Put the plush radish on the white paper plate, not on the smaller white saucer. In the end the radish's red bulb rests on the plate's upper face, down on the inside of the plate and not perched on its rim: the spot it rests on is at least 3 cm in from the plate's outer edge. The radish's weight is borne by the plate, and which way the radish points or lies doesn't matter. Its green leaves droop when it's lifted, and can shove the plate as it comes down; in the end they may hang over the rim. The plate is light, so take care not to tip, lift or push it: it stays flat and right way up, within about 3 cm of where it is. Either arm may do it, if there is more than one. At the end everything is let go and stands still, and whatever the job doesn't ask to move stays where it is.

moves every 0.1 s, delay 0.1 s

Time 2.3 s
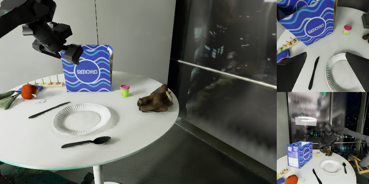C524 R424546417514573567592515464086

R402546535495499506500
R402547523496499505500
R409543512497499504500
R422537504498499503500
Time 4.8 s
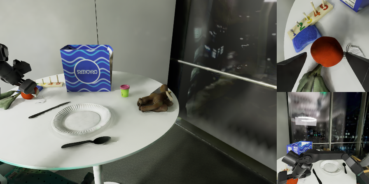C524 R364587436505580559589523461086

R500506503
R500505503
R500504503
R500504503
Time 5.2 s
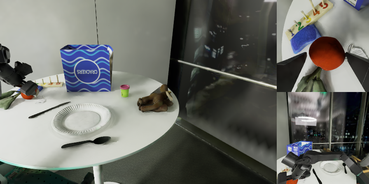C524 R364589437505580559589523461086

R500504503
R500504502
R500504502
R501504503
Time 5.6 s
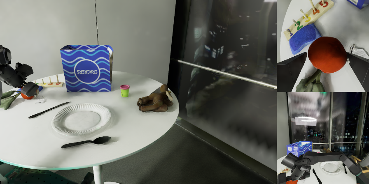C524 R364591438505580559589523461086

R500504502
R500503502
R500504502
R499503502
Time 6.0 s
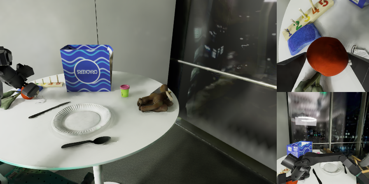C524 R364592439505581559589523461086

R500504502
R500503502499500500460
R501501502500500500460
R500501501500500500460
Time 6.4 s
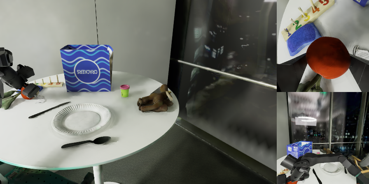C524 R364593440505581559589523461071

R500502500500500500460
R500500500500500500460
R501500500500500500460
hold
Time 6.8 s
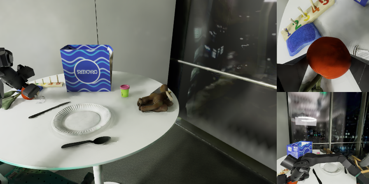C524 R364593440505581559589523461068

hold
R500494500501500501490
R500488500502500501490
R500485500503500501490
R500483501504500502490
R500484501504500502490
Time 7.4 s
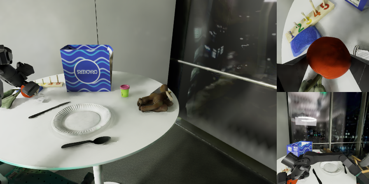C524 R364589440504579561589526461068

R500484500504500501490
R499485500503500501490
R499484500503500501490
R500489500
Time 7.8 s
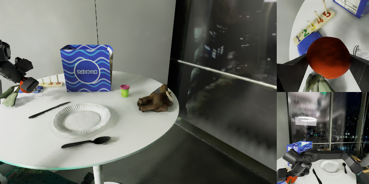C524 R364583440503576565588529463068

R501490499502500501490
R502488498502500501490
R502485497503500501490
R503484497503500501490
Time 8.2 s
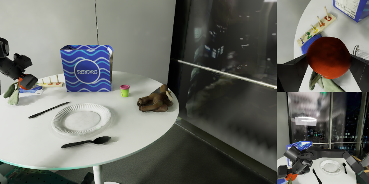C524 R364579440502574567588531463068

R503484497503500501490
R503485497503500501490
R503485497503500501490
R503485498503500501490
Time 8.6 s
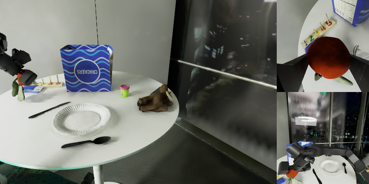C524 R365573438501572570587534465068

R503490499
R501495499
hold
hold
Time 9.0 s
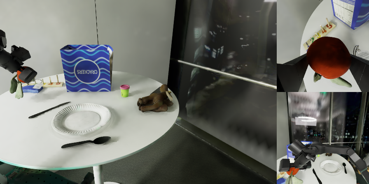C524 R366570438500570571587535465068

hold
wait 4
R503499498
R512497494499502500490
R522496487498504500490
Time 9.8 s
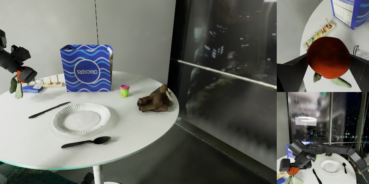C524 R367569437501570571587535465068

R532494480497506500490
R540494472496507499490
R547496465496508499490
R550499458495509499490
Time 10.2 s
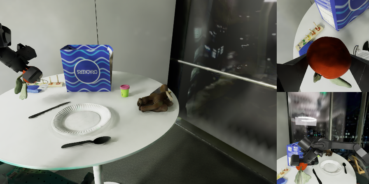C524 R381566428507573568584532457068

R550502453495510499490
R548506450495510499490
R545510449495509499490
R540513451495509499490
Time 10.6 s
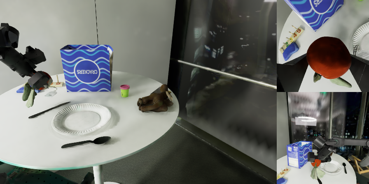C524 R401567410517577562578528444068

R534515455496508499490
R527514461496507500490
R520512470497505500490
R511507483498503500490
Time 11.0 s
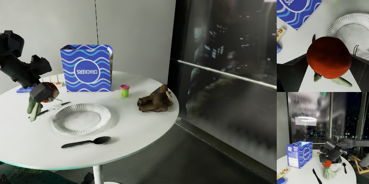C524 R414571393523580555572524435068

R504504493
hold
hold
hold
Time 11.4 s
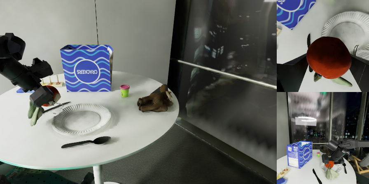C524 R416572389525581554570523433068

hold
R505502501
R510505502
R513507503
R513507503
R513507502
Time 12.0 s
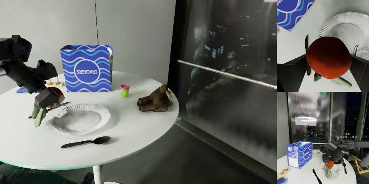C524 R420574390525581554570524433068

R513507502
R514507502
R513506502
R508505501
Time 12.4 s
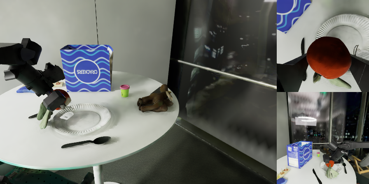C524 R425577391524581554570524433068

R507505501
R510507501
R512509502
R512509502
